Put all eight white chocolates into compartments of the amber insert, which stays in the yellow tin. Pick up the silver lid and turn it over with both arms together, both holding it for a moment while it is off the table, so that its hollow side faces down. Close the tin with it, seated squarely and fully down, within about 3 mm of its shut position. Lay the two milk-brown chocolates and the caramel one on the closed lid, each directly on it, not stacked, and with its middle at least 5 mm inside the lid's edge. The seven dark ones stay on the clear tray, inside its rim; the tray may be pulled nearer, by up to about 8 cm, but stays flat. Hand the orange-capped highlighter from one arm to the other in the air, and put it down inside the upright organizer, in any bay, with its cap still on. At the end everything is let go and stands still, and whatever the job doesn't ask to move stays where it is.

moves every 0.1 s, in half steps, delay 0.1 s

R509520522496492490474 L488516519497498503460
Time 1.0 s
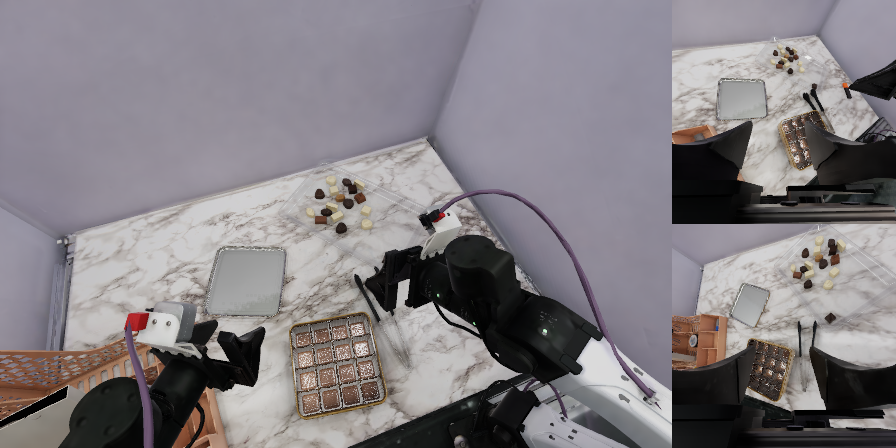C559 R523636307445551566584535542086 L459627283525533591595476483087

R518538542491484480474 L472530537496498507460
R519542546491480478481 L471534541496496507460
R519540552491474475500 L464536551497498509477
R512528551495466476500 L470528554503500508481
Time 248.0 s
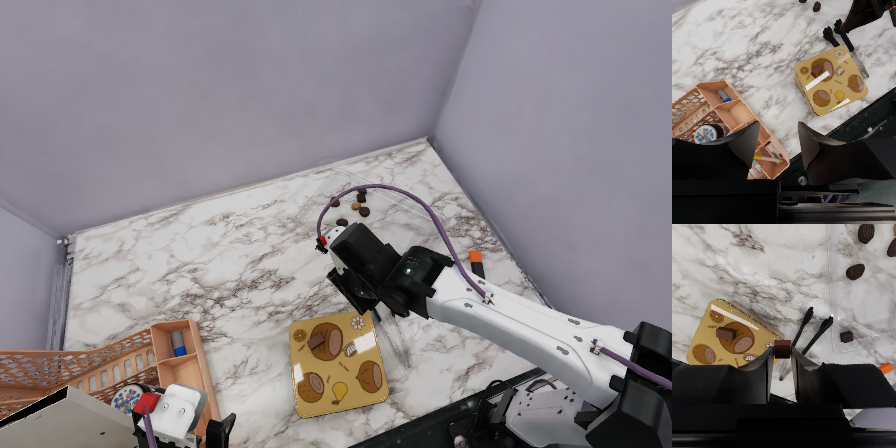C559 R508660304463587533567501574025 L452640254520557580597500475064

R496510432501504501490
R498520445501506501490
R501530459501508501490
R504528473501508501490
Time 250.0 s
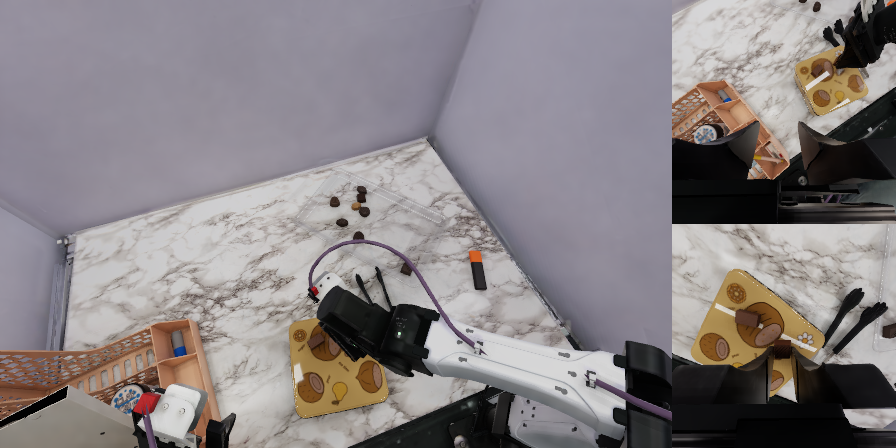C559 R504671287461586533566502575025 L452640254520557580597500475064

R510518501
R510516501
R507512501
R503506503
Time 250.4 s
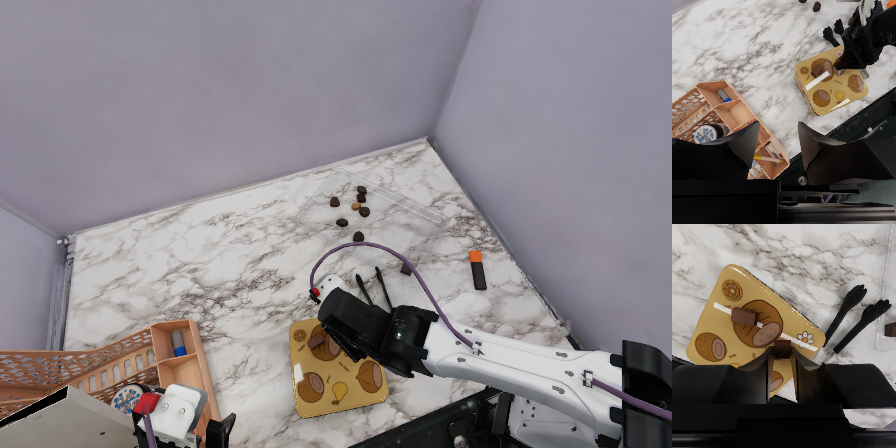C559 R505673287462587533567501574025 L452640254520557580597500475064

R501502501
R500500503
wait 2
R500500500500500500514
R500500500500500500508
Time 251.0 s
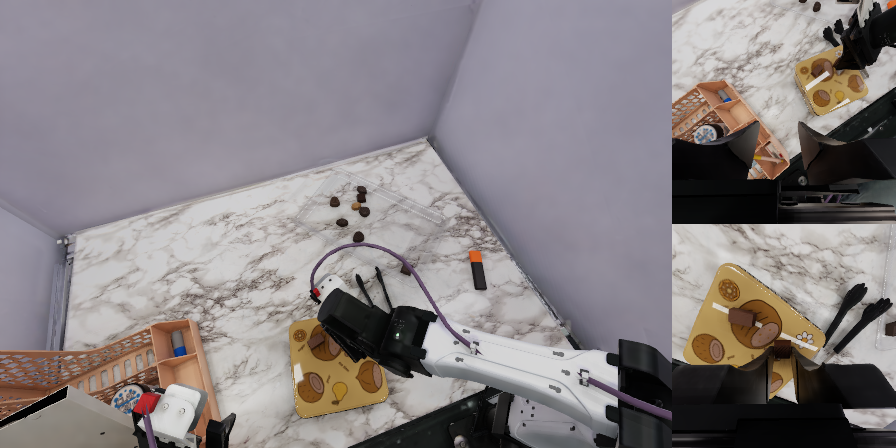C559 R506673287463587533567501574025 L452640254520557580597500475064

R500500500500500500507
hold
hold
hold
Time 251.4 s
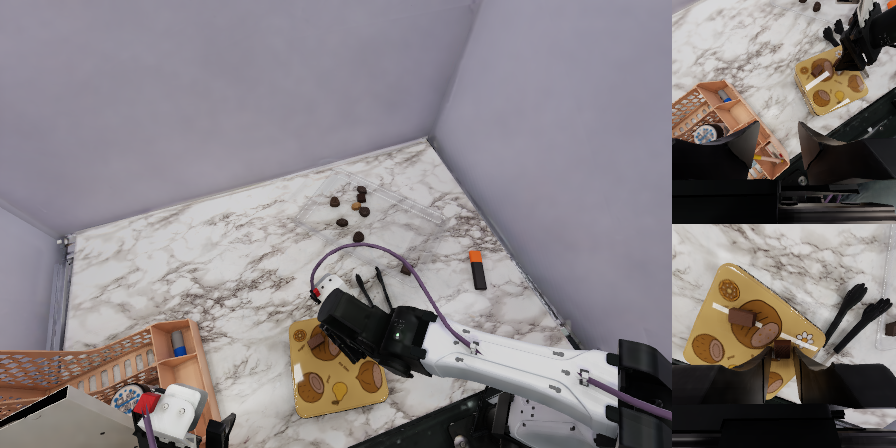C559 R506673287463587533567501574033 L452640254520557580597500475064

hold
R501468504
R503438511
R506422534501500501500
R509414556504498504500
R521438576506496506500
R528460580504492504500
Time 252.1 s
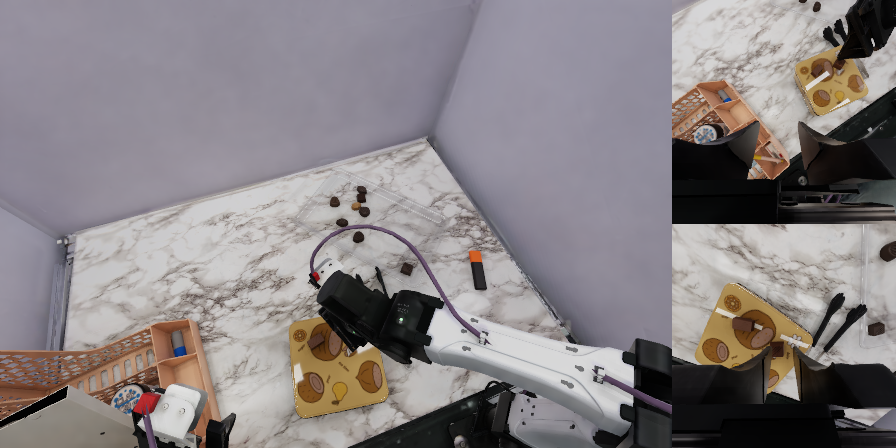C559 R506666293463586535570500572033 L452640254520557580597500475064

R522472575504488504500
R514476578504484507500
R504478582506482508500
R501484588507482510500
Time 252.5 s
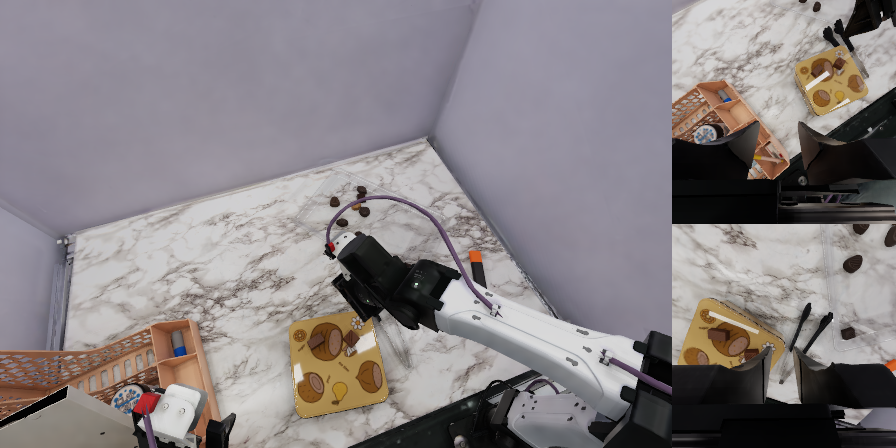C559 R512664306464585537571499570033 L452640254520557580597500475064

R499484593509484511500
R496480596510484513500
R494476598512484514500
R494476601513482515500
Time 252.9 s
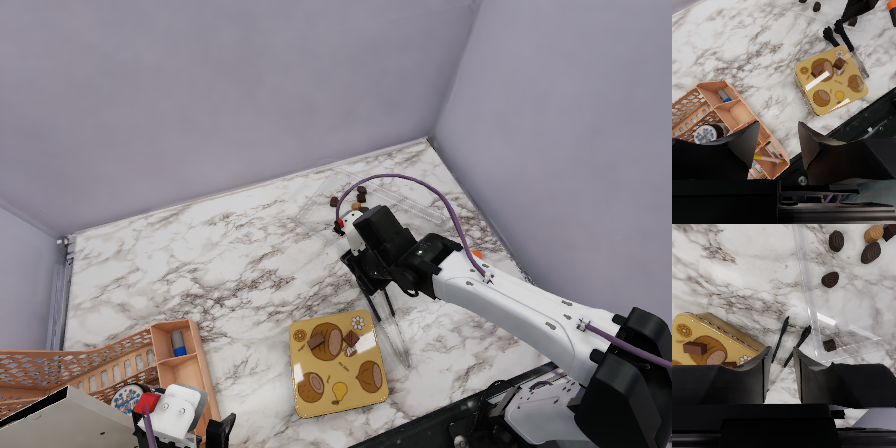C559 R515665320462585538570500571033 L452640254520557580597500475064

R496476599513482515500
R496476599512482514500
R496476599512484514500
R496474599512484514500
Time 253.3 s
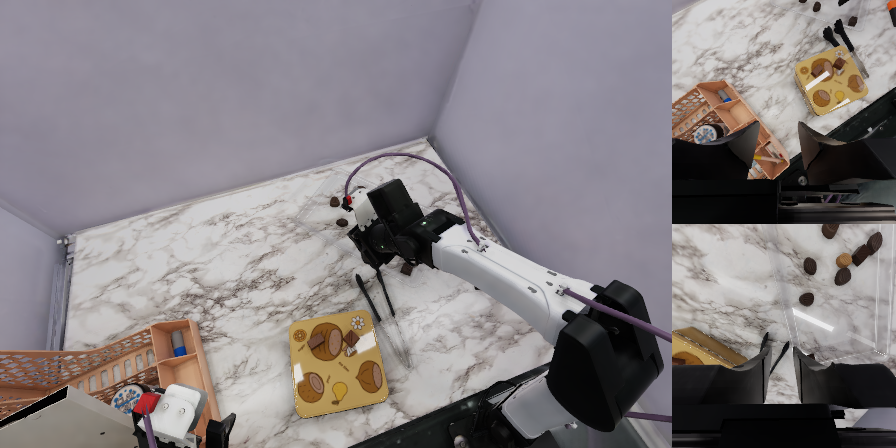C559 R518666334459582539569500572033 L452640254520557580597500475064

R497476598512484514500
R500478598512484514500
R500480598513484513500
R499482591513484513500
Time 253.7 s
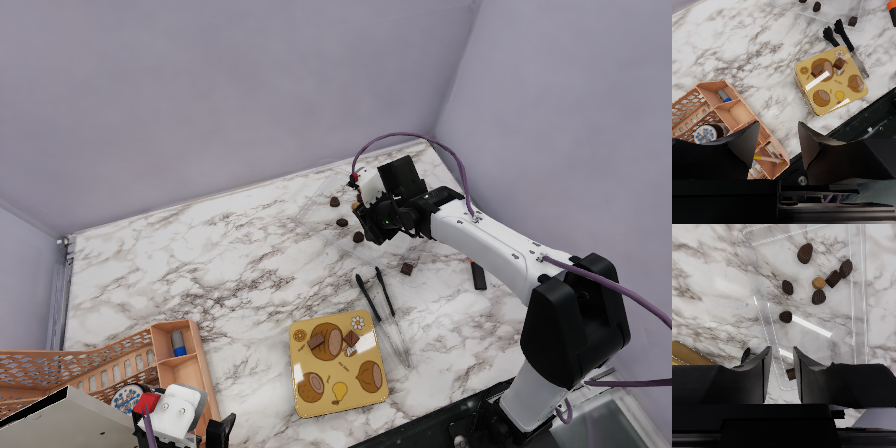C559 R520666349455580541568500573033 L452640254520557580597500475064

R499488591513484513500
R499492591511484511500
R498492582510486513500
R501498579510486510500
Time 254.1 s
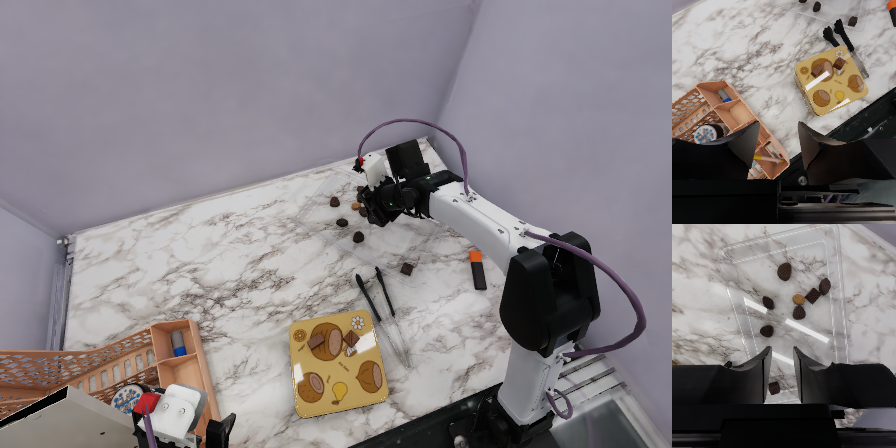C559 R522668363453577542566500575033 L452640254520557580597500475064

R501502568507486510500
R497502564509486508500
R494496544507488510500
R495498534506488508500
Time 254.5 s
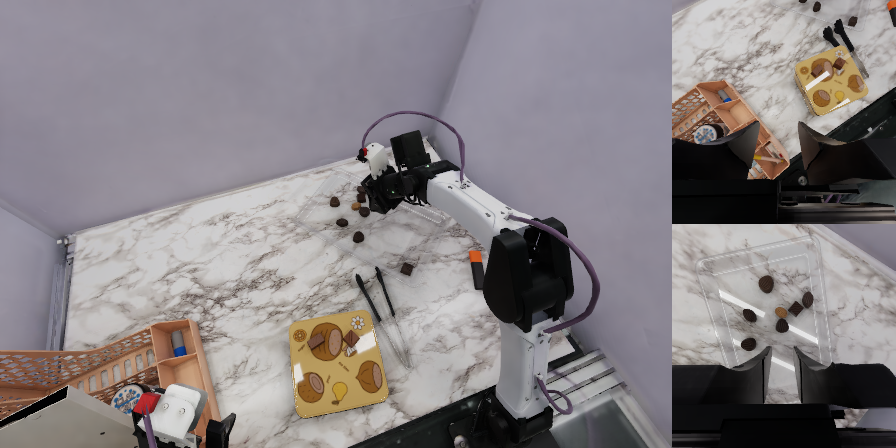C559 R524672373451575543566500576033 L452640254520557580597500475064

R493492530506488508500
R493490535509490508500
R496492533507490507500
R496492527506490508500
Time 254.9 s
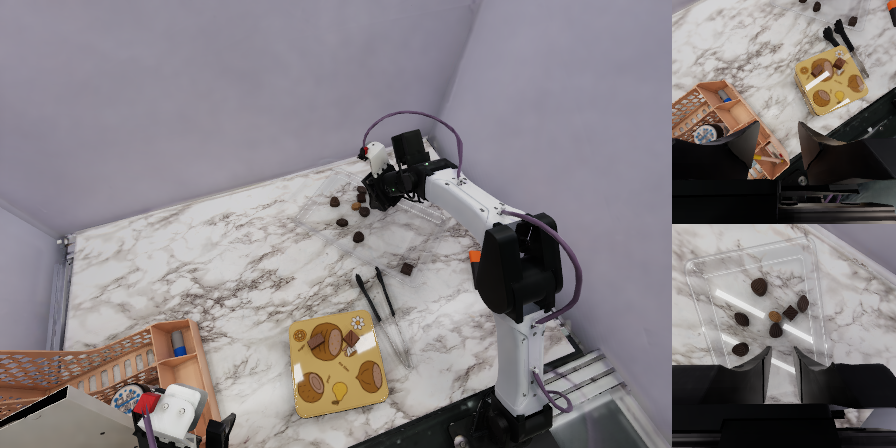C559 R525675377450575543565500576033 L452640254520557580597500475064

R493488527507490507500
R492486526507492507500
R492486526507492507500
R493484524506492508500
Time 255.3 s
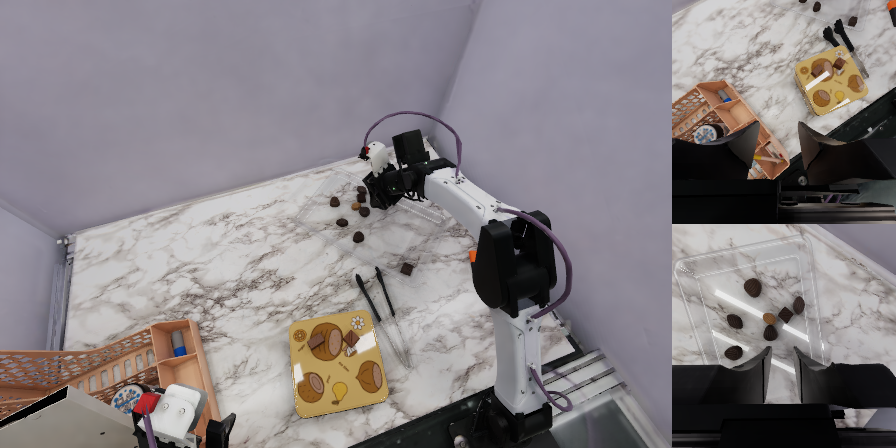C559 R525677380449575543565500576033 L452640254520557580597500475064

R495482520506492508500
R495480514504492507500
R493478510506490506500
R490478507506490506500
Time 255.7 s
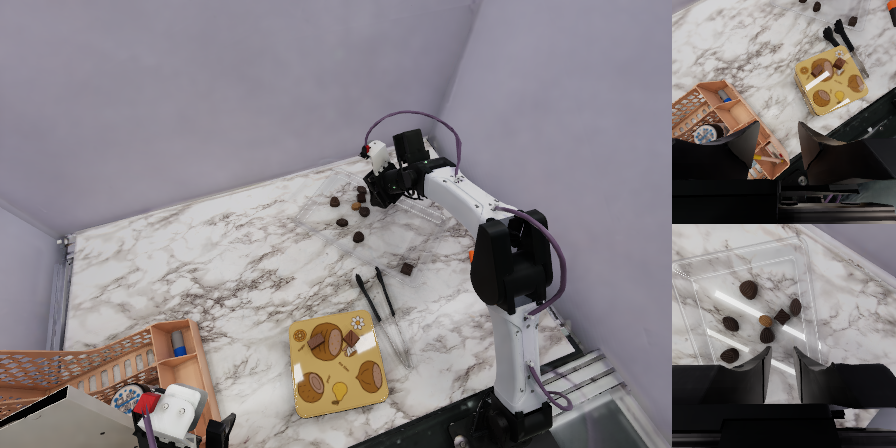C559 R525677381449574543565500576033 L452640254520557580597500475064

R492480506504490507500
R493484504503492506500
R496490501501496504500
hold
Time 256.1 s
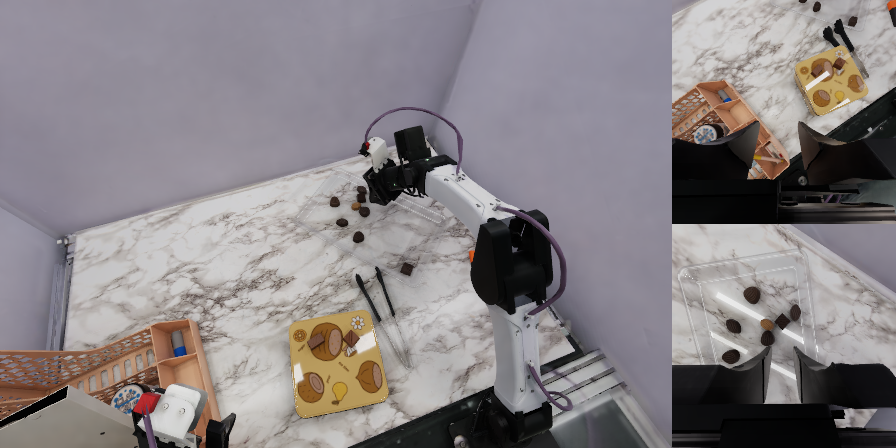C559 R524675383446572544562499578033 L452640254520557580597500475064

R499504496
R500504497
R500504497
R500504497
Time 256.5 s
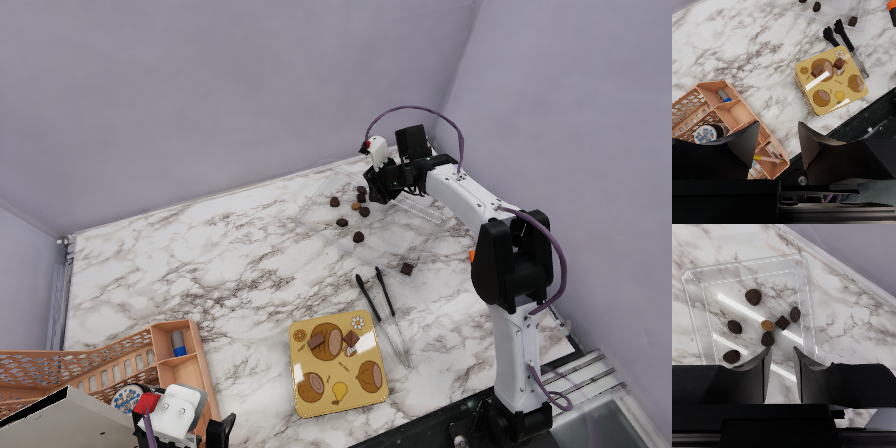C559 R524674383445571543562500579033 L452640254520557580597500475064

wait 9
R489510509499500499468
R475518517500500497468
R475528520500500497479
R479532516
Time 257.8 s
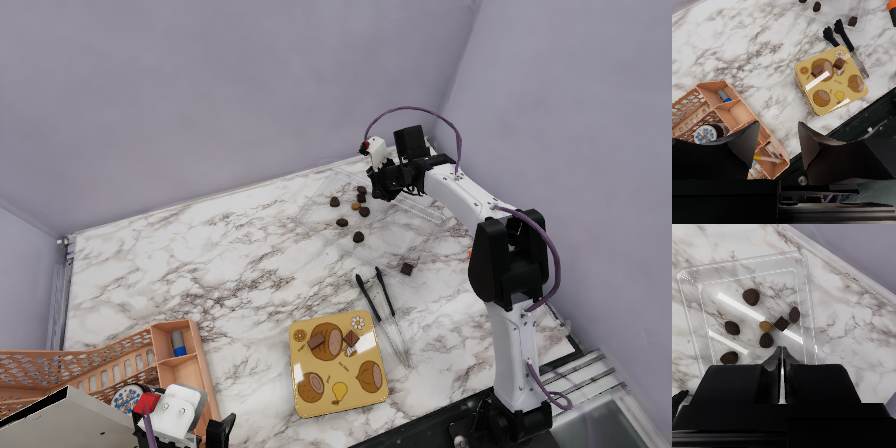C559 R524677384446572543562500579000 L452640254520557580597500475064

R483528506
R487516507
R490506510506502503500
R492510509506502503500
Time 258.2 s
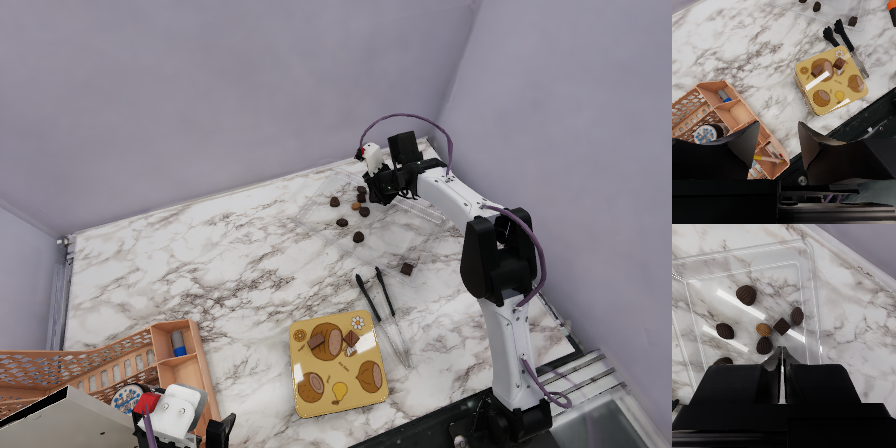C559 R522682385446574541562501579000 L452640254520557580597500475064

R492516506
R493520504
R493522504
R492522503
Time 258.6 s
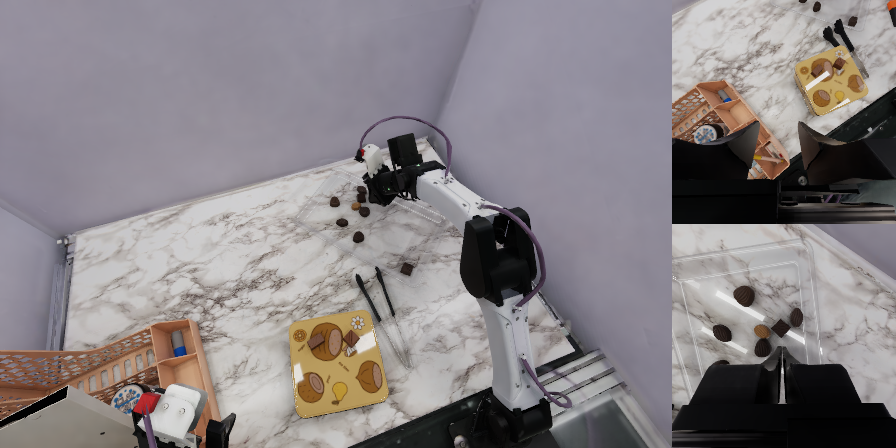C559 R522684385446573542562500579000 L452640254520557580597500475064

R492520503
R493516504
R493510504
R493506504
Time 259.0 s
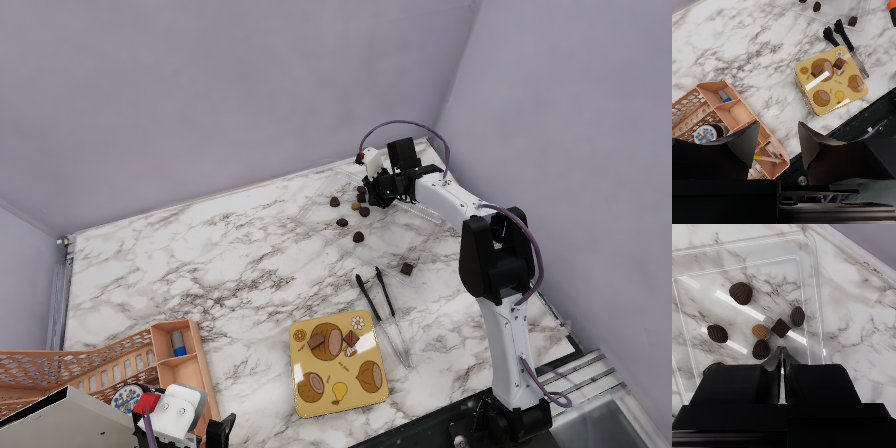C559 R522687385446573542562500579000 L452640254520557580597500475064

R492504503
R493502502
R493504502
R494504500
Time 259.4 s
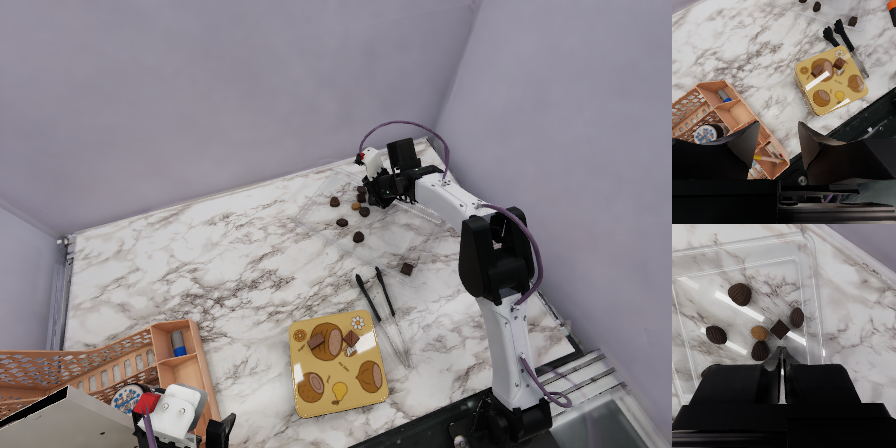C559 R522687385446573543562500579000 L452640254520557580597500475064

R493500502
R494498500
hold
hold
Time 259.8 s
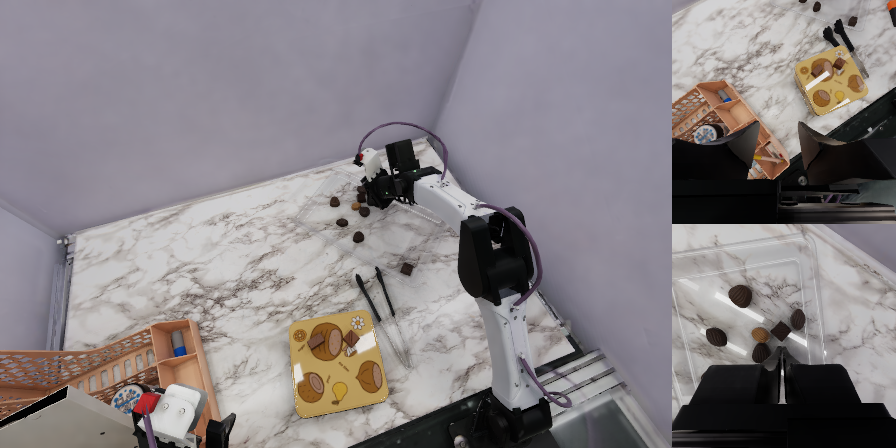C559 R521687386446572543562500578000 L452640254520557580597500475064

hold
R499498504
R493498507
R489498511
R485494516
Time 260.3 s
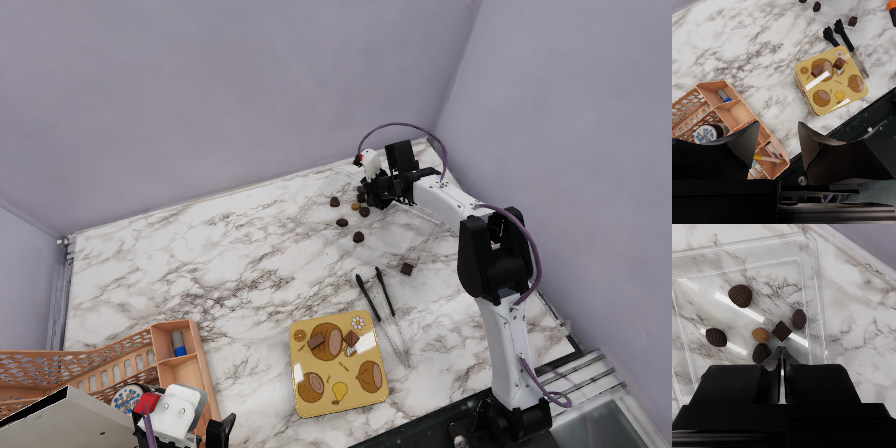C559 R521688386446572543562500578000 L452640254520557580597500475064

R482490516
R483492512
R485492510
R485490510
